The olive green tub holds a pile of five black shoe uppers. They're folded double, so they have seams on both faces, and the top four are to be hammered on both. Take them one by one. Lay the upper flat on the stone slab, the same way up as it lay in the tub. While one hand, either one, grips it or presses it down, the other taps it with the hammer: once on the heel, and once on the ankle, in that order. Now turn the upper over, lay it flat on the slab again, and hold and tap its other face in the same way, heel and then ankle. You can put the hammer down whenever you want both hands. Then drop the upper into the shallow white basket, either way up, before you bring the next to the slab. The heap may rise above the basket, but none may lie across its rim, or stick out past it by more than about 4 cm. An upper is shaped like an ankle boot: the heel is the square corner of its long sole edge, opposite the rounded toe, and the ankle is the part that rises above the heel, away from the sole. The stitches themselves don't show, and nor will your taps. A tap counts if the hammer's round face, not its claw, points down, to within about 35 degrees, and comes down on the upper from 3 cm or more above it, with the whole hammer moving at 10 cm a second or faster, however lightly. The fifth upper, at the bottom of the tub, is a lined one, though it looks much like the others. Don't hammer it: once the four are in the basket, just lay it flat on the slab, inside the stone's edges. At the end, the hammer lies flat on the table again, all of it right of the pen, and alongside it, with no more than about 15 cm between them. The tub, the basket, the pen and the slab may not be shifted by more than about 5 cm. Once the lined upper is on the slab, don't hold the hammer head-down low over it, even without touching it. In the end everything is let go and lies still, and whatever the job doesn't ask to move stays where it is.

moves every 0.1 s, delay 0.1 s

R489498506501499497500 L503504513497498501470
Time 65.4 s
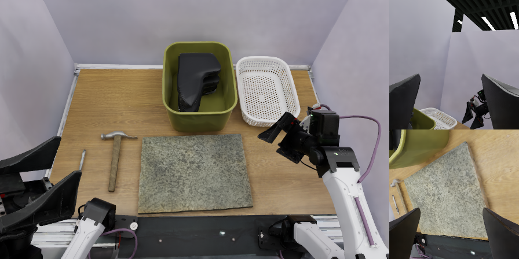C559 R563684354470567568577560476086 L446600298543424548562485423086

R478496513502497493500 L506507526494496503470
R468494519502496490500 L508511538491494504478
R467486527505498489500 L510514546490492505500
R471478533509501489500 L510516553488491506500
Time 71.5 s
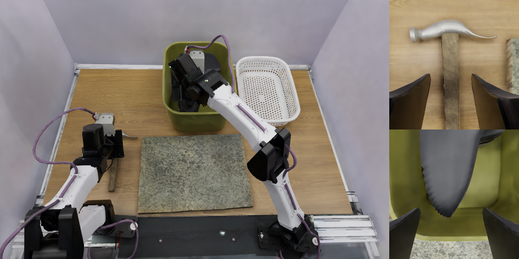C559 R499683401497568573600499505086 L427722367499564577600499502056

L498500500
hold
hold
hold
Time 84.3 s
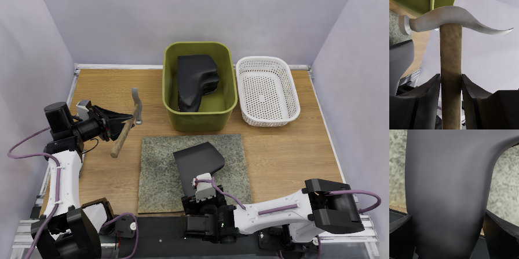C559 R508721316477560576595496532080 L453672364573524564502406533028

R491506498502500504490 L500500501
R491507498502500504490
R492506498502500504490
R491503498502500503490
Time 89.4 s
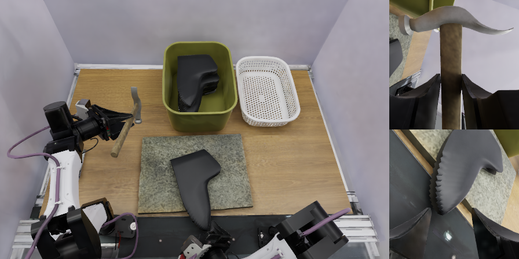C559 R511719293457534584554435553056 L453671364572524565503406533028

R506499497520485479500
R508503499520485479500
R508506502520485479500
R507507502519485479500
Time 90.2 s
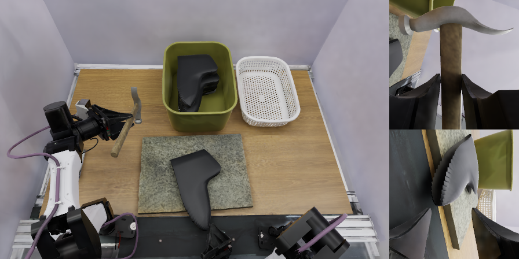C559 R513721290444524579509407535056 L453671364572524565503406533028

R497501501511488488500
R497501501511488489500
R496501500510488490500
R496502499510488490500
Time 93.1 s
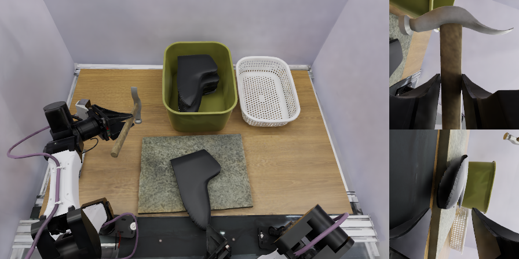C559 R512723290432522570484403515056 L453671364572524565503406533028

R501508501
R501509501
R501508501
R501509501
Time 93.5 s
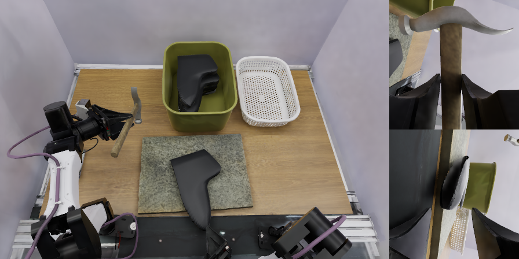C559 R512724290432522570483403515056 L453671364572524565503406533028

R502508502
R502509502
R502509502
R502509502
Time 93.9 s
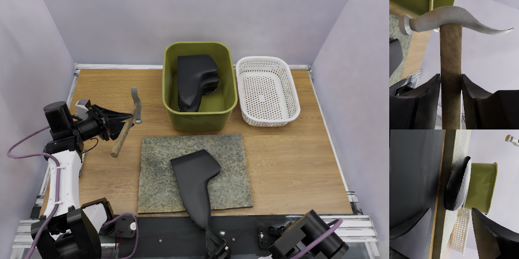C559 R512725289432522570483403515056 L453671364572524565503406533028

R503509502
R503509502
R503508503
R500500500500500500500
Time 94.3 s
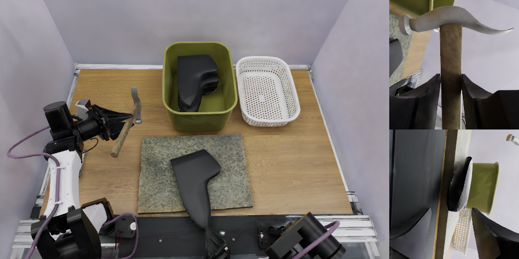C559 R511726289432522570485402516056 L453671364572524565503406533028

hold
hold
hold
R501501503500500499500
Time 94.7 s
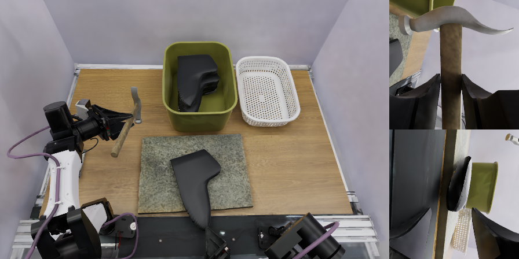C559 R511726289432521570485402515056 L453671364572524565503406533028

R502501506501500498500
R501502510501502498500
R500503513501504498500
R499503518501507498500
R497503522501510498500
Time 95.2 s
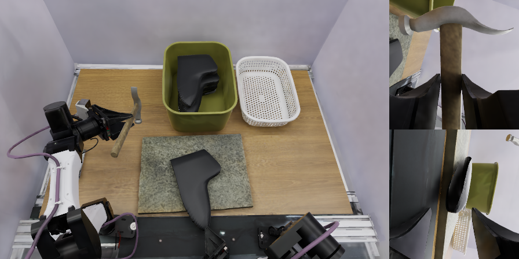C559 R511726290433522571485402516056 L453671364572524565503406533028

R495503523501511498500
R494503523501511498500
R495505523502511497500
R497506523502510496500
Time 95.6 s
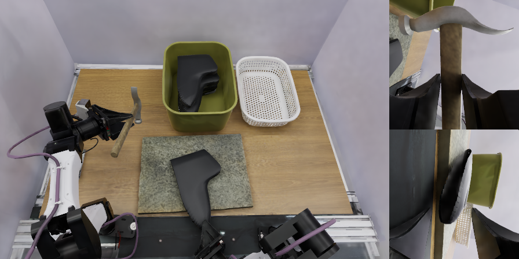C559 R509725296440522577488402518056 L453671364572524565503406533028

R497506521502510496500
R498505520502509496500
R499506516502507496500 L511503499
R501506512502505497500 L523506498500499500490
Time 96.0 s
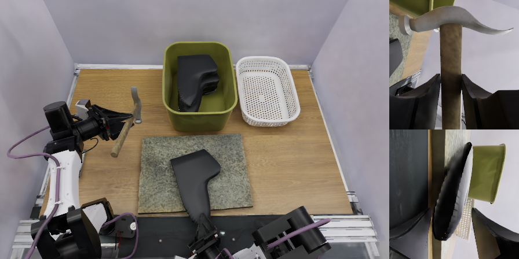C559 R507725301448522582489402519056 L453671364572524564503406533028

R503505509502503497500 L533508498
R503503506502502497500 L535507500501496500490
R503500506502502497460 L531504506502492500490
R503497506502502497460 L528504510502490500490
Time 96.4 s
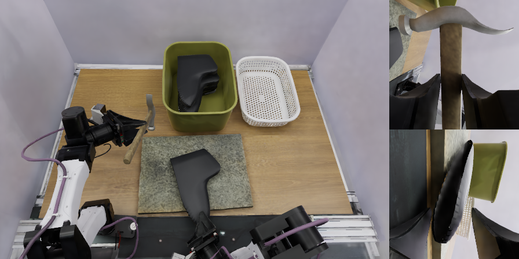C559 R506726302449522583489403519051 L465675359576525559504406534028

R502497506502502498460 L527503512503489500490
R501499505500501499464 L527501514504488500490
R501485505501501500465 L524499515505487500490
R501471505502501501465 L521496516506487499490
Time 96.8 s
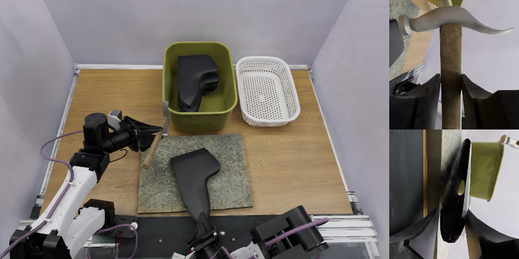C559 R507725302450521584487402517035 L477680357576529558506408538028

R501462505503501502490 L515493518507487498490
R508461513504504502467 L517492519508487498490
R516466522506507499469 L522493518507488498490
R524479532507510496470 L528494516507488498490
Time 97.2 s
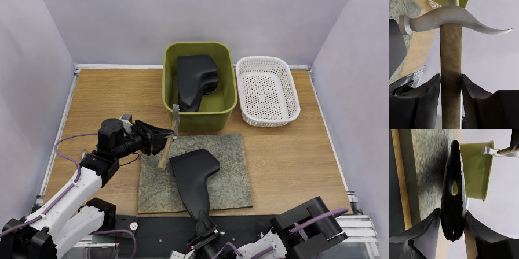C559 R506714303449519584494402519031 L485683356574530560506408538028

R530490538507513495470 L530493515508488497490
R533503538507513494490 L529491517509487496490
R531509535506513495490 L529488519509487495490
R523506524505509498490 L517482521510487494490
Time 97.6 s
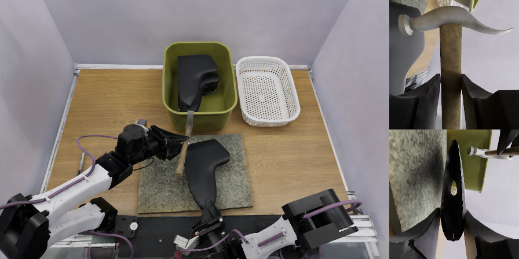C559 R512712312457519588493402517030 L497689354572534560510409540028

R516510517505507499490 L516479521510487493490
R511515511504505500490 L515474520511488491490
R510520510504505499490 L519473518511489491490
R511515509504505499490 L515473516510491491490
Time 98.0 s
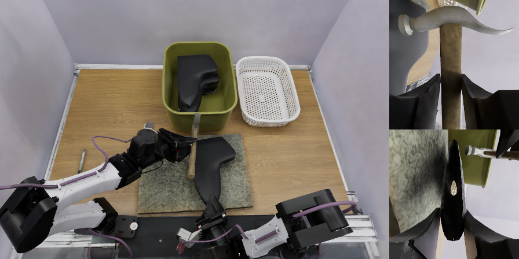C559 R514715315460518590493402516030 L503693355569535563510409540028

R509511508503505500490 L511470518510490491490
R509511507503504500490 L510466519510490490490
R510513506503504498490 L511465518510491490490
R510515506503503497490 L513466517510492490490
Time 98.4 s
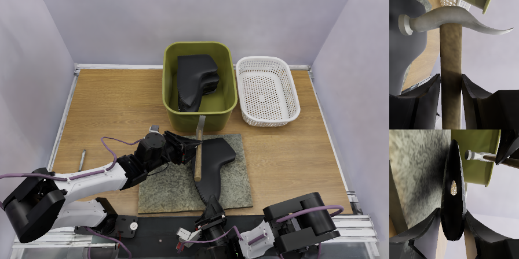C559 R514718316462516591495401515030 L507695354568536564511409540028

R510515506502503497490 L512464517510492490490
R509516506501502497490 L513461518510492489490
R509518506500502497490 L513460518510492489490
R509516505 L512458519511492489490
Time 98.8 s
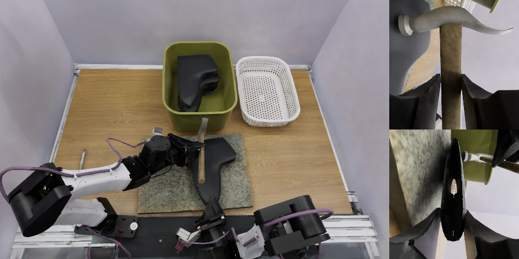C559 R515720316464514592495401513030 L509698353567537564512409541028

R508515505 L510457519511492489490
R507514505 L507456519511493488490
R507513505 L506456519510493488490
R507513505 L506456519510493489490
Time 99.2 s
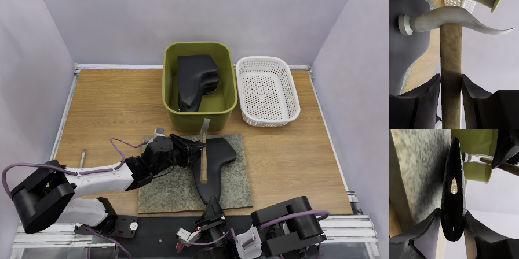C559 R515721316464513592495401512030 L510698353567537565511409540028

R507513505 L506457519510493489490
R506512505 L505460517509494490490
R506510504 L503470512508495491490
R504508504 L500484506505497495490
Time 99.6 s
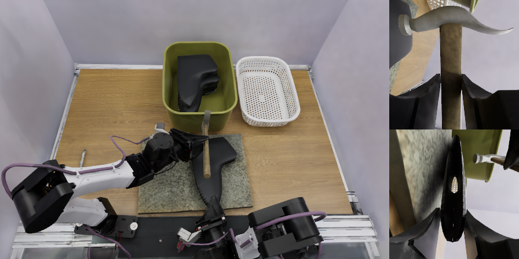C559 R516722316466513593494401511031 L512690357566529569504406535028

R503507504 L499494503502499498490
R503507504
R502506503 L500503499
R501505502 L500503498
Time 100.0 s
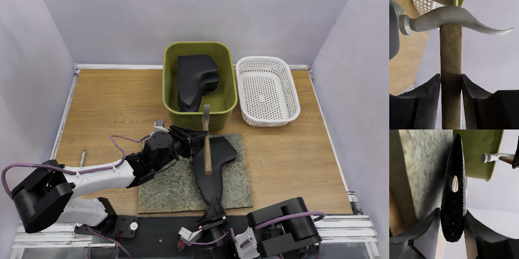C559 R517722317466513593493401511031 L512686359566524572499405532028

R500505501 L500503499
R500505501 L500503499
R500504501 L500503499
R500504501 L500503498
R499504501 L500503498
R499504501 L500503498
R499504501 L500503499
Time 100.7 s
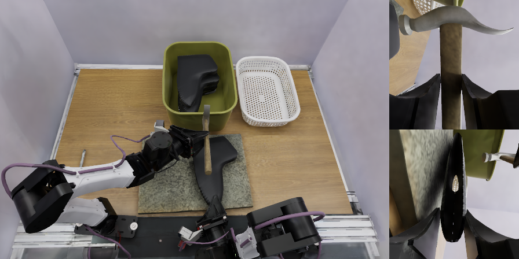C559 R517723317467513593493401511031 L512686358566524571499405532028

R499504500 L500503499
R498504500 L499503500
R498504500 L499503500
R498504500 L499503500
R498504500 L500503499
R498504500 L500503499
R498503500 L496515499
R498503500 L491526500500498501490
R498503500 L488537499
R498503500 L486543498500497501490
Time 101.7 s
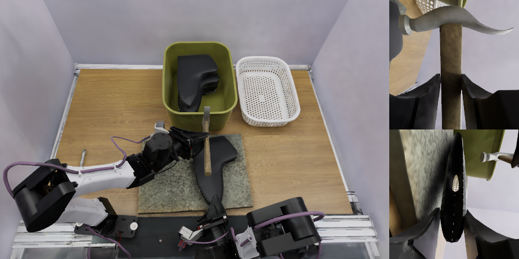C559 R518723318467513593493401511031 L512690358566525571501406533028

R498503500 L485539500501497499490
R498503500 L486531501503498497490
R498503500 L485530502504498496490
R498503499 L482540500
